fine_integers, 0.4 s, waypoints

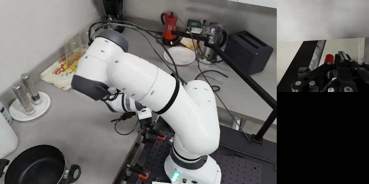R 203 -157 -24, -35 30 -89, -26 -94 -22, 0. Camera -7 456 984, 29 -64 -71, -91 -41 0
20278,-15666,-2448,-28005,3072,5693,0

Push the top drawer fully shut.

22188,-16193,-4429,-27980,3532,4220,0
